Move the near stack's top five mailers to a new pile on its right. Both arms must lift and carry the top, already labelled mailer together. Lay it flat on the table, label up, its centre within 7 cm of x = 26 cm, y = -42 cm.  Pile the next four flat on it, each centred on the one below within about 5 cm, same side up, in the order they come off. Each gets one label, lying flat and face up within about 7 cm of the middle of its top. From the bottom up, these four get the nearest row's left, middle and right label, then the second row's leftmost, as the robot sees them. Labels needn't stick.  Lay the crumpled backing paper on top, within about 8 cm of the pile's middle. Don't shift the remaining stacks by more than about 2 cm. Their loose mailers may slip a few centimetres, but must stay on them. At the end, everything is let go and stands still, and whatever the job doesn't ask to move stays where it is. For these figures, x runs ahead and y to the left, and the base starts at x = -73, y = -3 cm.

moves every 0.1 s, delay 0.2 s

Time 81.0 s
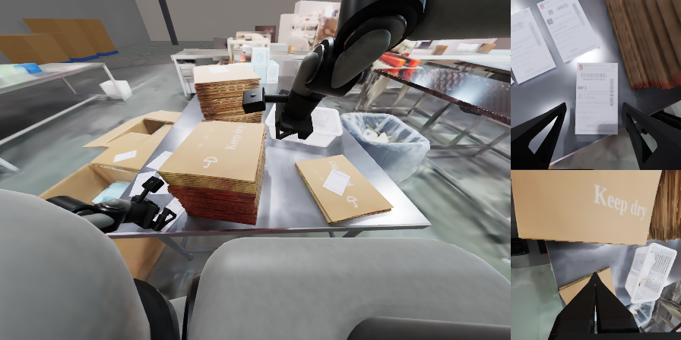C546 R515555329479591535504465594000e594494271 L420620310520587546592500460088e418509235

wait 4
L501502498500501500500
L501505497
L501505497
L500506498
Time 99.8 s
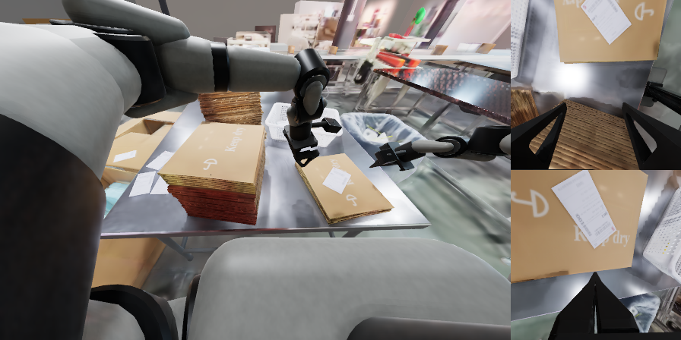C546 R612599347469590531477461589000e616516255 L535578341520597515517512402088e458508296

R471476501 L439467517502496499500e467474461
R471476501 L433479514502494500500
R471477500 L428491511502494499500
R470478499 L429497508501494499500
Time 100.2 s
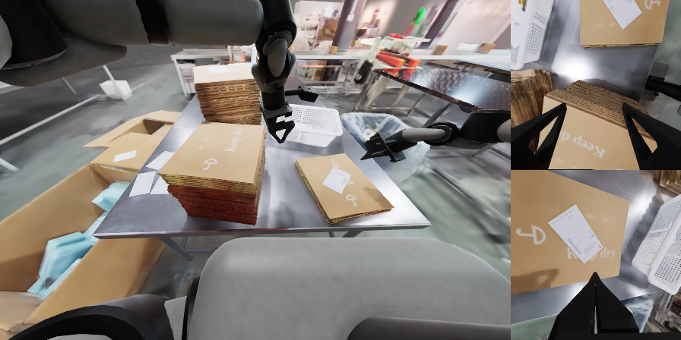C546 R601591348469590531477461589000e615512252 L518562348520596517519513403088e449497284

R469479498 L428498507501494499500
R469479497 L429497507502494499500
R469480496500502500500 L429497507502492499500
R468481496500503500500 L429498506501490498500
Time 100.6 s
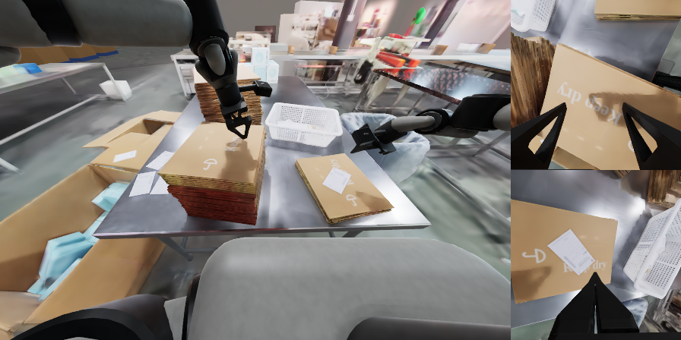C546 R585582348469590532477461589000e614508249 L486561352520596520528514405088e435496270

R466482495500504500500 L428499507502483497500
R466483495500504500500 L427502506503477496500
R464484494499504500500 L428504505503474495500
R464484493499504500500 L427504504502473495500
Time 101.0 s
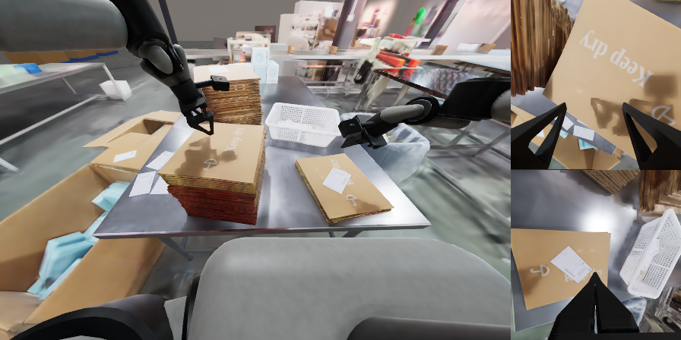C546 R573575346471590533482461590000e613506247 L459560354519594527545516412088e427497259

R463485492499504500500 L427503504503473495500
R463485491500504500500 L429501505503473495500
R463486491500504500500 L429502505503473496500
R463486492501504500500e497497514 L430503505503474496500
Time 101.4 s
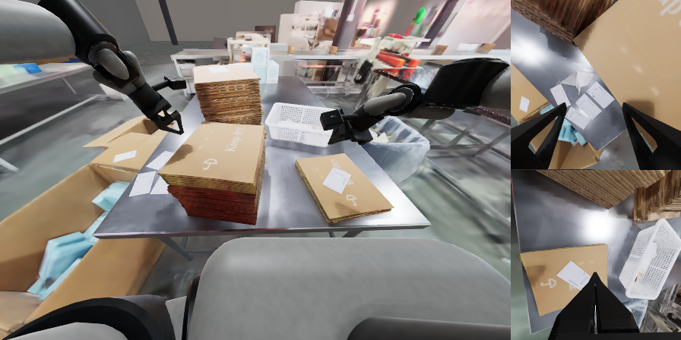C546 R561570344473590533487462592000e612504248 L434561356515592535571515431088e424500254

R462486492501504501500 L435509502503474495500
R462487491501504501500 L439515500503473495500
R464491490500505500500 L446529496502475495500
R463486491501504500500 L452539493501477495500
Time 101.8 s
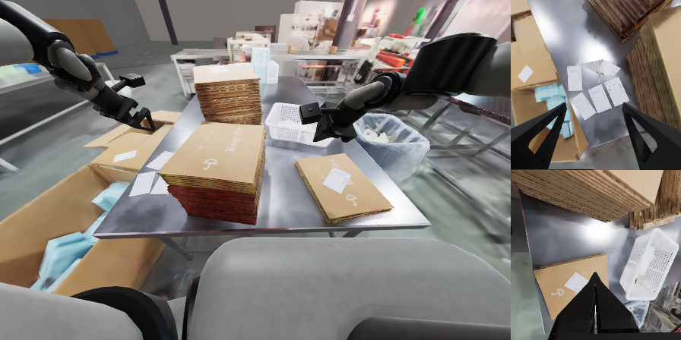C546 R544565339475591534494464593000e610503254 L403563358505589545594511467088e421503256

R464486492502503500500 L462553489501479496500
R467488492501503500500e482487519 L470561486502481497500
R470490493e481487516 L479566483501483497500
R475488497502503499500 L484571479500484497500
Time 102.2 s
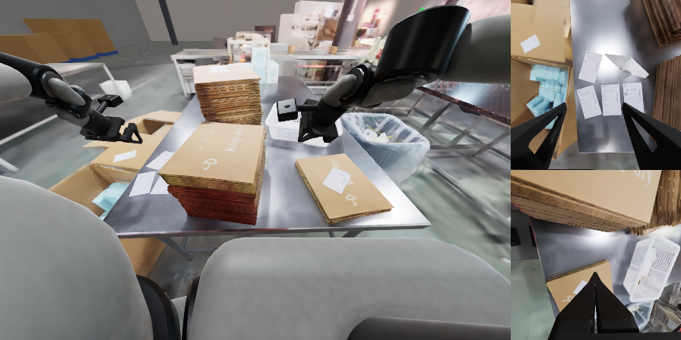C546 R531562334477591534500465594000e605501263 L385579355496587549600505499088e419509259

R481490499502504500500 L488565484500486497500
R481491498502503500500 L489560486500487498500
R486492500501503500500 L491549494500492499500
R487493500e487492507 L499544500
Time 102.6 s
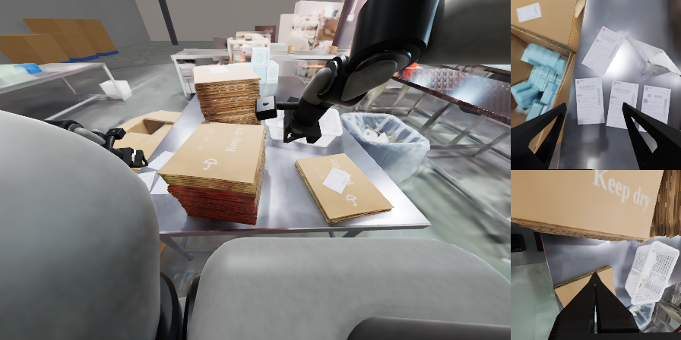C546 R521559331478591534502466594000e599498269 L380601350490587549598501518088e416516260

R491494501502502500500e489491503 L501531505
R493494502502502500500 L503521506
R497496503 L502508506
R501497505 L502501505
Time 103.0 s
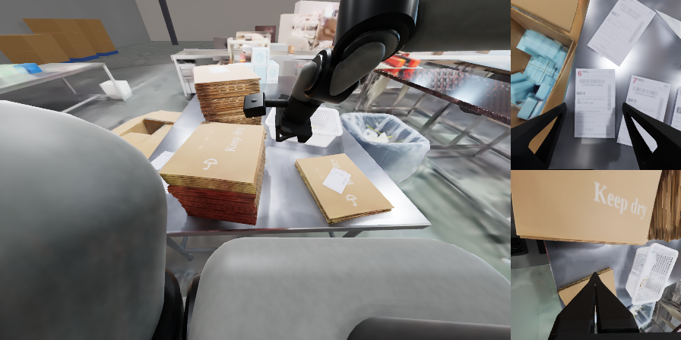C546 R516557329478591534504466594000e595496272 L376619347486587547596501527088e416525265

R502497505 L501498504
R502497505 L501498504
R502497505 L501498504
R502497505 L501498504
R502497503 L502499503
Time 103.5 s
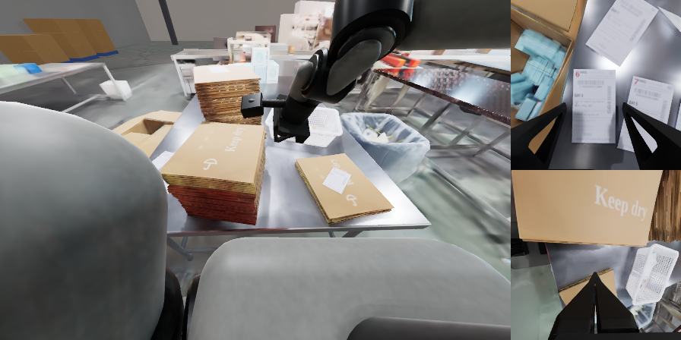C546 R515557329478591534504466594000e594496273 L376621348487587547596501526088e416526267

R501498502
R501498501
hold
hold
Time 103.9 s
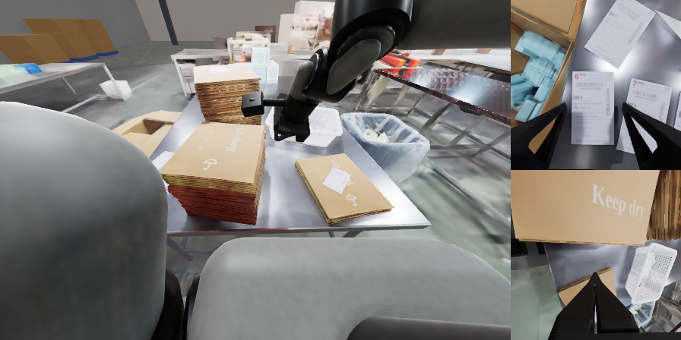C546 R515557329479591535505465594000e594495273 L377621349487587547597500526088e416526267

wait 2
L499503501
L497505503
L497506501
L499505500
L499505500
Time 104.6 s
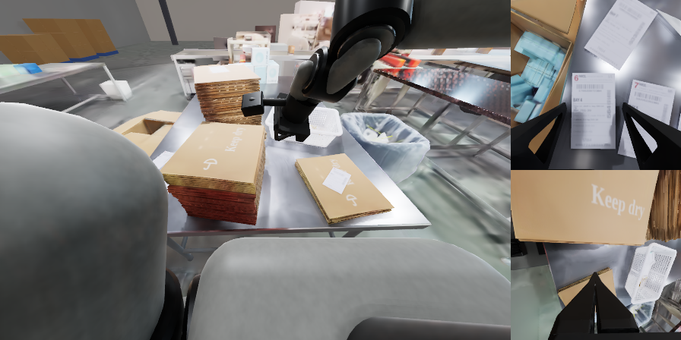C546 R515557330479591535505465593000e594495273 L376622350487587548597500526088e416528268

L499505500
L499505499
L499504499
L499503499
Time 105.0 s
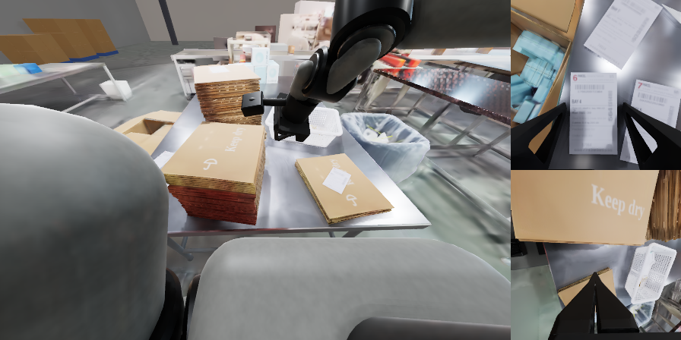C546 R515557330479591535505465593000e594495273 L376624350487587548597500526088e417529269

L499502499
L500502499
L500502498
L500502498
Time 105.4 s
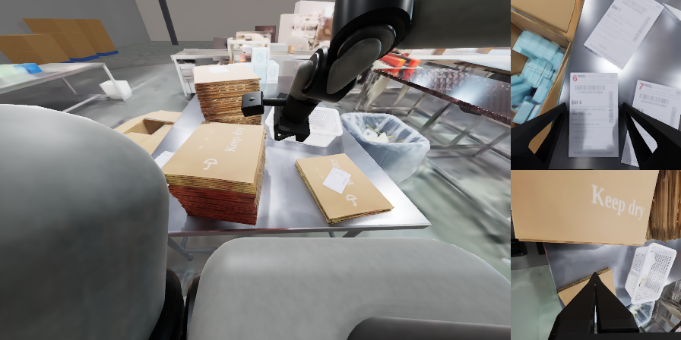C546 R515557330479591535505465593000e594495273 L376625350487587548597500526088e417530269

L500502498
L500502498
L500502498
L500502498
L500502498500501499481
L500502498500501499481
L500502497500500499490
L501502497
L500501498
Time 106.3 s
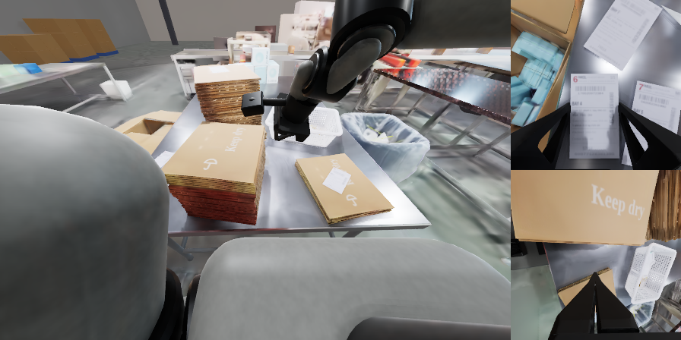C546 R515557330479591535505465593000e594495273 L376625351488586549597500525074e416530269

L499501497
L499502497499500500506
L499501497
L500501498
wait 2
L501490499
L501478499
L502460499
L500443503
L503430505502501501500
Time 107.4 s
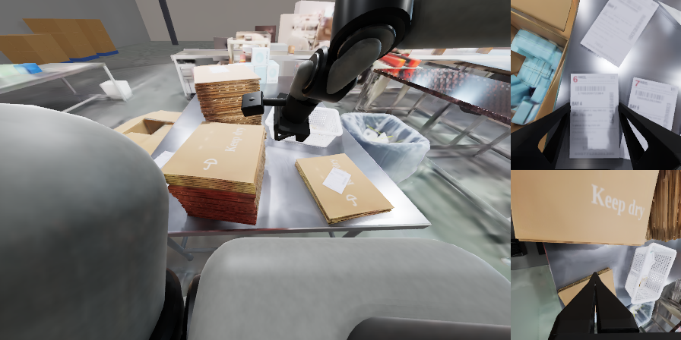C546 R515557330479591535505465593000e594495273 L377622349489588547597499524075e416527268

L510428505502503501500
L514427504501504501500
L514427504501504501500
L515426505502503501500
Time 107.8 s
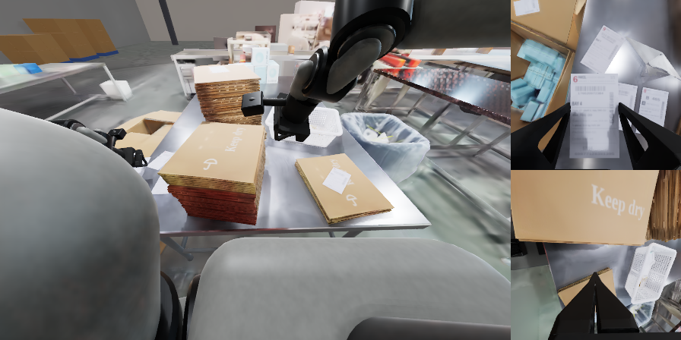C546 R515557330479591535505465593000e594495273 L381599351491587548598498521075e417516261

L518426506502504501500
L528432505502506501500
L537440503502508501500
L546457501501516501500
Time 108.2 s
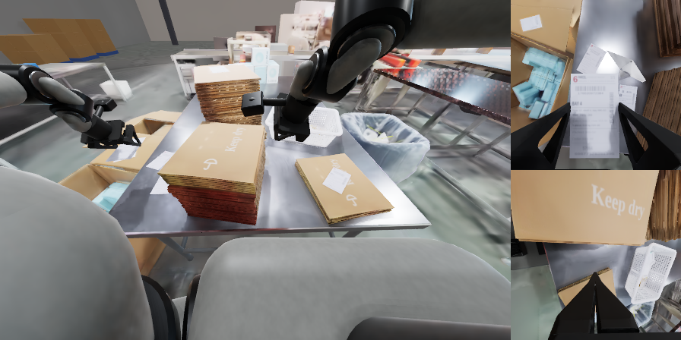C546 R515557330479591535505465593000e594495273 L389575352494588547599498515075e419507255

L549467499501522500500
L554480496501525500500
L558488495501525500500
L562493495500525500500
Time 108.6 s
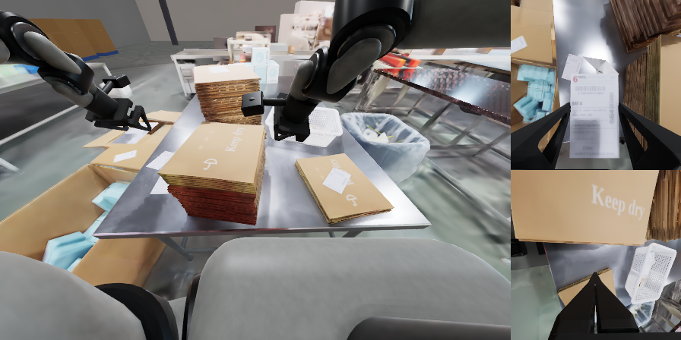C546 R515557330479591535505465593000e594495273 L408561352506588548600498491075e420503251

L562496495500525501500
L563495495501526501500
L566496496501527500500
L566496496501526500500
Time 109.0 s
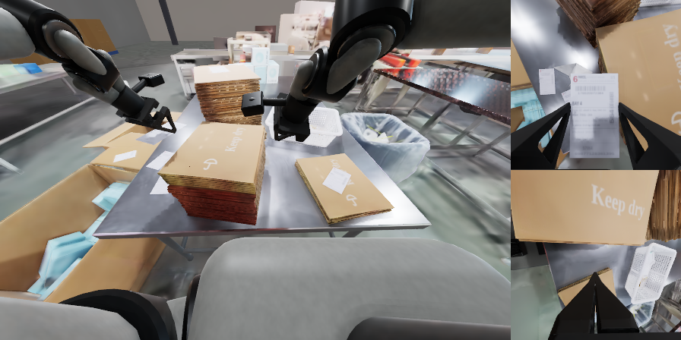C546 R515557330479591535505465593000e594495273 L433561350522588542590497457075e421501249

L566497495500525500500
L560500495500525500500
L554503496501524500500e509495515
L536513498501515500500e507497513
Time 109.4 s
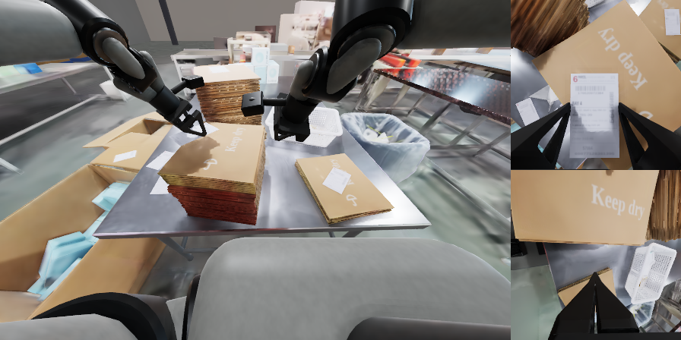C546 R515557330479591535505465593000e594495273 L459561348536588531570496428075e422500252

L524519499500508501500
L511516501501503501500
L503516499
L500507500
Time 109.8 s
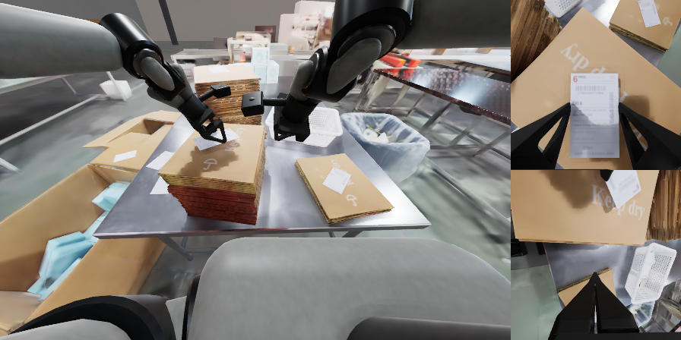C546 R515557330479591535505465593000e594495273 L472566347542588524555496417075e424500257

hold
L500497502
L500497501
L500497501
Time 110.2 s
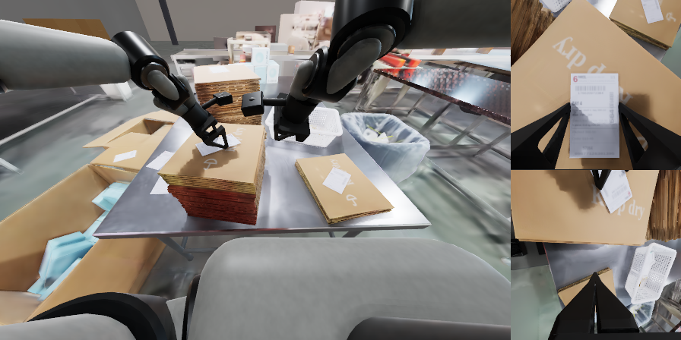C546 R515557330479591535505465593000e594495273 L473571347542588523555495416075e424501259

L500497501
hold
L500499500501500500514
L500498500501500500514
L500498500500500500510
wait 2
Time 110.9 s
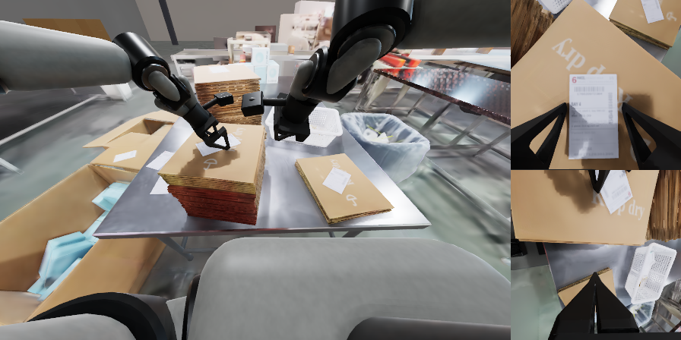C546 R515557330479591535505465593000e594495273 L473571347542588523554496416087e424501259

hold
R498501501 L499490500
R497502501 L498481500
R496504501 L488477498501506503500
R495505501 L477476499502511505500
R494506501 L464485497503516507500
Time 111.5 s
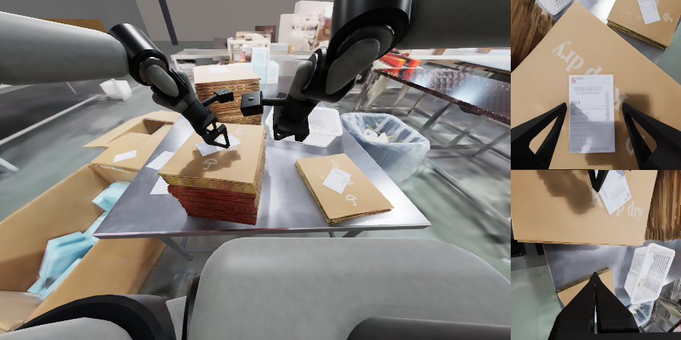C546 R514557330479591536505464593000e594496274 L473567346542588521552496415088e424500257

R493507500e492498506 L459493495503519508500
R493507500e492498505 L456498493502520508500
R493505501 L454501492501519509500
R493503501 L455500493501520509500
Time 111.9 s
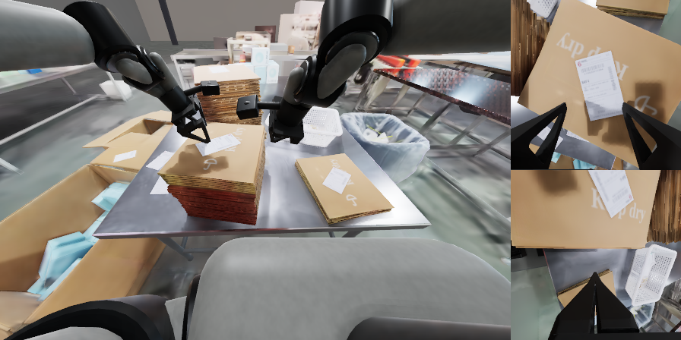C546 R512559330479591536505464593000e592496276 L463562345538591517533504406088e424499252

R494504501 L457502492501520508500
R495504501 L462502493501517507500
R496504501 L467500494501514506500
R498504500 L476498497501510504500
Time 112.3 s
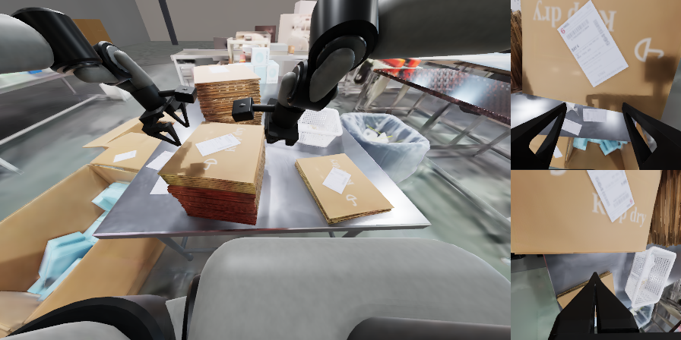C546 R510560330479591537505463593000e590496278 L444562342529595509499510400088e422500248

R499504500 L481499497500507503500
R500504500 L490500498500504502500
R500503500 L496500499
R501503500
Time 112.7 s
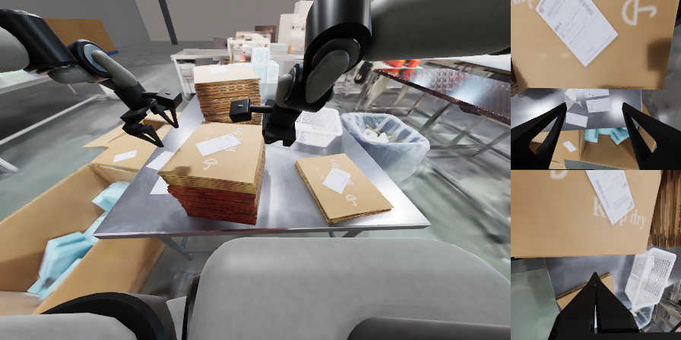C546 R509560331478590537505463593000e589496279 L436562341525597507486511402088e421501247

R501503500
hold
hold
hold
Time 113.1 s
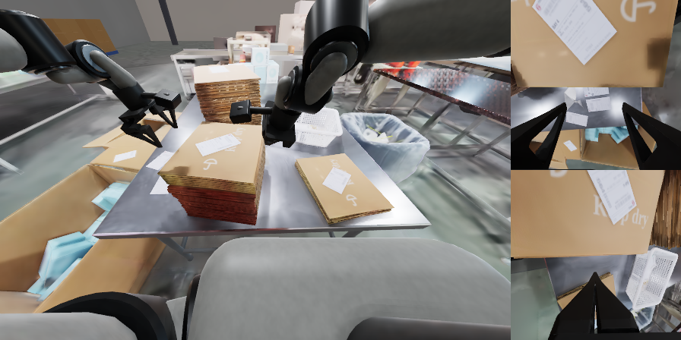C546 R509561330478591536505464593000e589497279 L435562341524597506484510402088e421501247

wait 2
R501506508 L501505508500499500460
R501512515500501500500 L502512516500499500460
R501517519 L503517521499499500460
R499516518 L506518521499500500460
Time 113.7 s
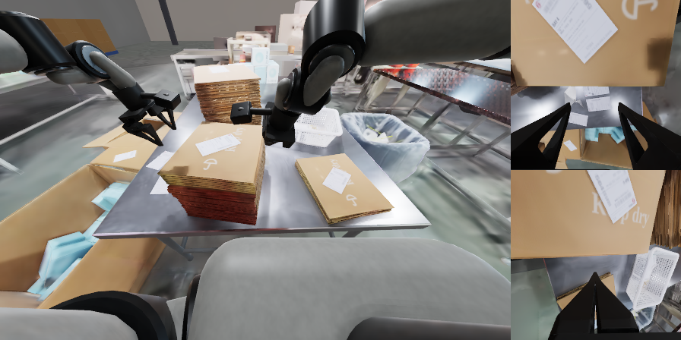C546 R509563332479591536506464593000e589497280 L434563342524597507485511402064e421502248

R499515515 L504516518500500500462
R499515511499500500500 L503516513500499500478
R498513505 L502514507
R497510502 L503512504
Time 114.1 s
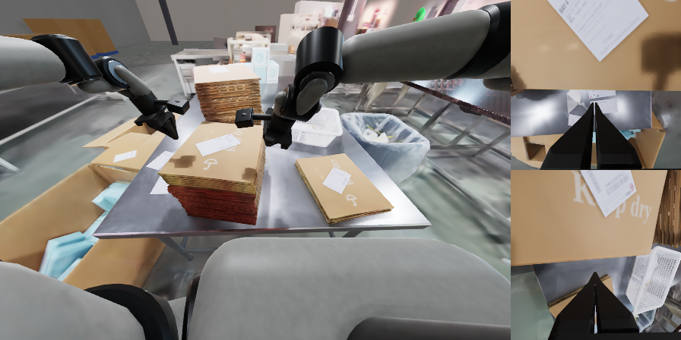C546 R510570339480591537507464593000e588501284 L435569349524597506485510402001e421504256

R497509501 L501512501
R497509502 L501512500
R495505502 L504509499
R492500502 L507505499
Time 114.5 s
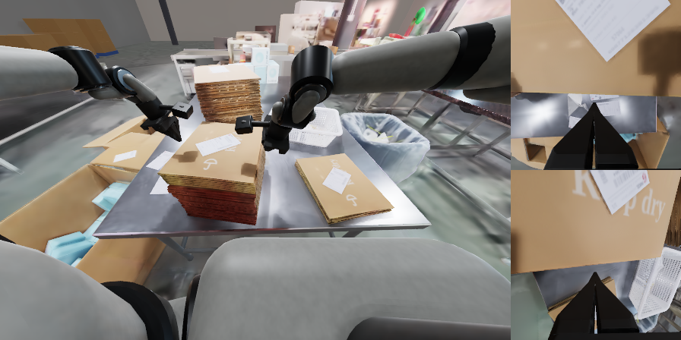C546 R510574340480591535507466594000e587504286 L436573351524597507485511402000e421505258

R490497502 L510502499
R490497502 L512502498
R490497502 L511501499
R490497502 L511499500
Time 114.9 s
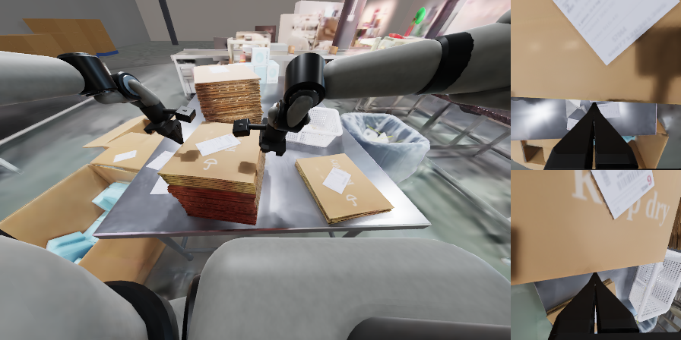C546 R507576340480591536507465593000e585505289 L437576350523597506486510401000e421505258

R490493501 L511496498
R488489499 L512492496
R485482498e494498503 L514485495
R482475497502498502500e493494502 L517480495
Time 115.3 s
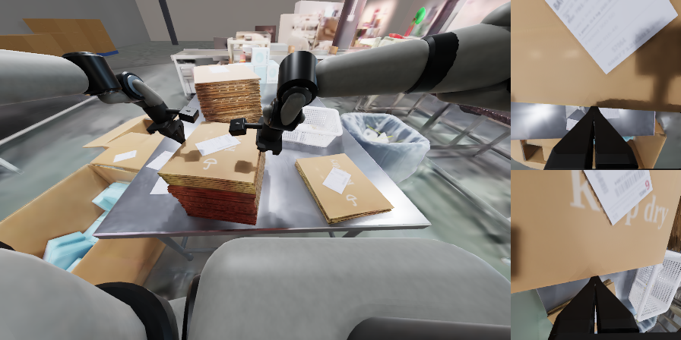C546 R506576341482592535508466594000e583506290 L439575350522597507488510401000e421505257

R481474494501497503500 L518479492499503497500
R482475491501496502500 L521480490499504497500
R482480493501496503500 L521487493499504497500
R482487494501496503500 L522493496499504497500
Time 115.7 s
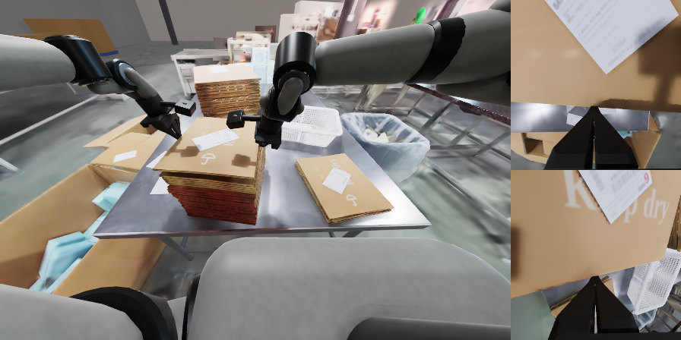C546 R505570341484592536510465593000e582504290 L438569348521598508490510401000e422503255

R483493493500495503500 L522498497499504496500
R483492494501495503500 L522499497499504496500
R483492495501495503500 L523499497498505497500
R483492495501495503500 L523499498498505497500
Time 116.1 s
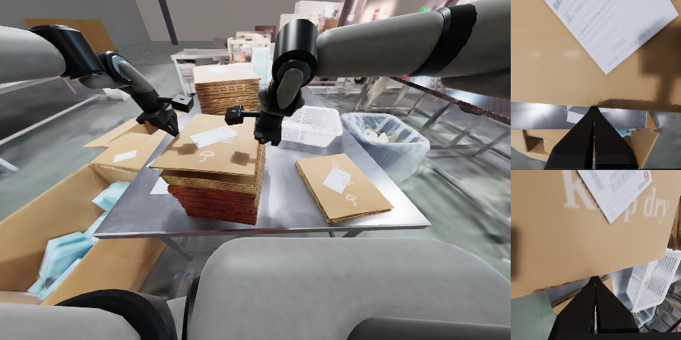C546 R505568341484592536510465593000e581503290 L437566347520598509490511401000e422502253

R483492495501495503500 L522500498499505497500
R483492494501496503500 L523499498499505497500
R483492495501496503500 L523499498499505497500
R493492496501494503500 L533499498499504497500
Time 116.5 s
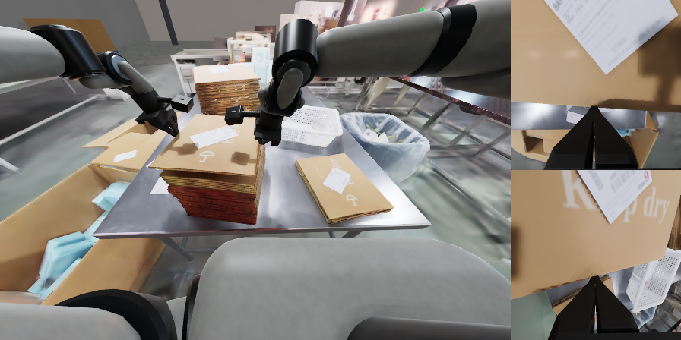C546 R505568341484592536510465593000e582503290 L437566347520598508490510401000e422502253

R504491498502494504500 L543499497499503497500
R523491500502493503500 L561498497500503496500
R533491501502492503500 L572498496500502496500
R542489502502492503500 L581498495499502497500
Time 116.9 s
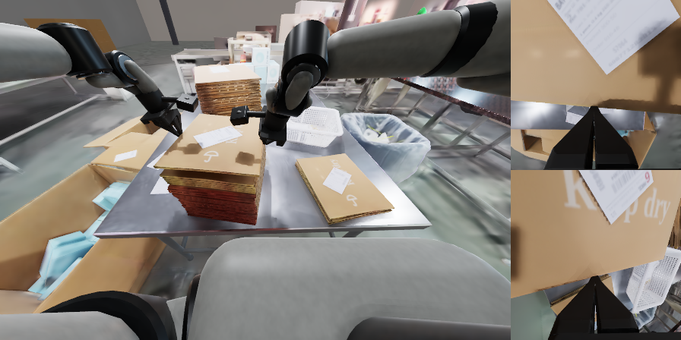C546 R510568341483592536508465593000e586502286 L442566347520598509493511401000e422501253

R545489502502491503500 L583497493499502497500
R546489502502491502500 L584498492499502497500
R545490501502491502500 L583499490499502498500
R544491500501490501500 L582499489499502498500
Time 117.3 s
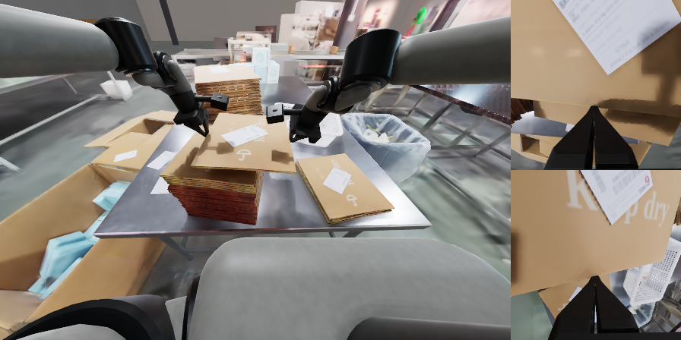C546 R532568344480591536504464593000e599500269 L464566348520597512500512401000e426499258

R545492500501490501500 L583497489499502498500
R545492501501491501500e516506468 L584496489500502498500
R544495500500491501500e513507473 L583497488500502498500
R543503500499491502500 L582502486499502498500
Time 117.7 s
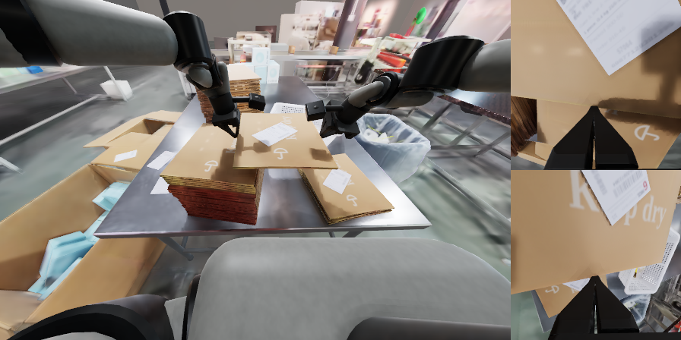C546 R553566346478591536498462593000e607500254 L485566347519597513506512401000e431498267

R542507499499490502500 L581505486499502498500
R538513499500489501500 L578514486499502497500
R535519500500489501500 L576520485499501497500
R529527499499491502500 L570528485498502498500e543522537
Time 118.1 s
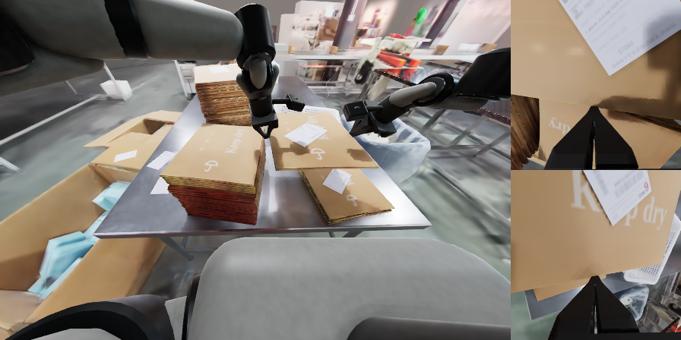C546 R577567348476590536492461592000e611503245 L509567347518597516512514402000e443498281

R525532499499492502500 L566531486499503498500e543524533
R518537499500491502500 L559537485499502497500
R514540500500491502500 L556541484498502497500
R508545501500492503500 L550546484498502497500
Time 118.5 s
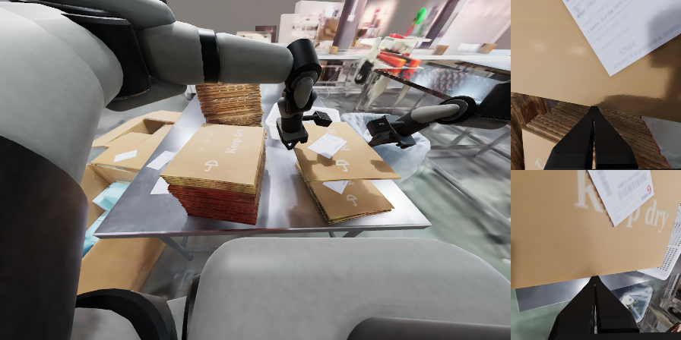C546 R598577349475591534487462592000e613506246 L530577346517597518516515402000e457507296

R504547502500492503500 L546547484499502498500
R502547502500491503500 L544546483498502497500e534531511
R502545503500492503500 L544542484498502496500e534528507
R498538503501493503500 L540533486499501496500
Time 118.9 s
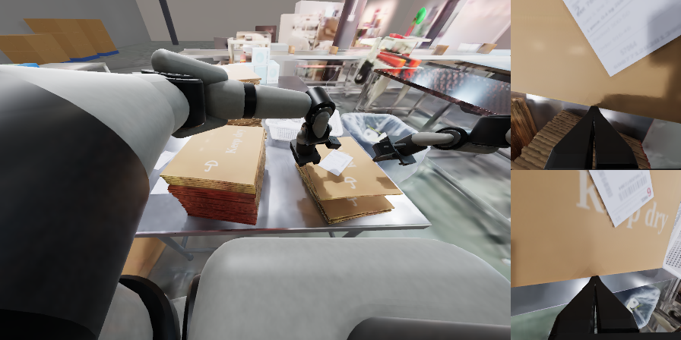C546 R612595348474591533484462591000e615512253 L544596344515597519518516403000e469522304

R494533502500493503500 L536526487499501496500
R489523502500493503500 L531518488499502496500
R486517503500494504500e503516509 L527511490500502496500
R487508505501494504500e503513506 L516502491500503496500
